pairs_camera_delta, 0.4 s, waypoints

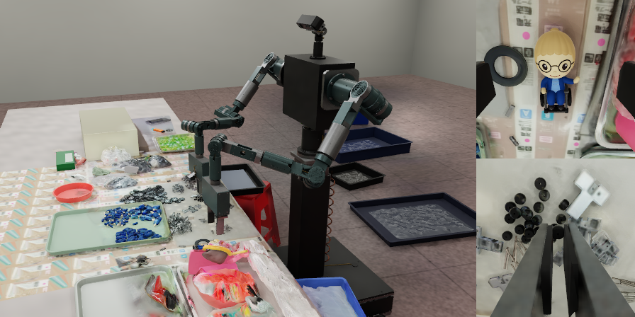R -165 139 2047, 0 94 34, -47 -30 83, 6. L -78 229 1599, -1 94 34, 39 32 -87, 79. Camera 871, 0 -94 -34

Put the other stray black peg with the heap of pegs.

R: position x=+17 y=+3 z=-2 rotation rx=+0.0 ry=-16.4 rz=-6.0 grip=-4 | L: position x=+1 y=+3 z=+1 rotation rx=+0.0 ry=+0.1 rz=-0.3 grip=+1
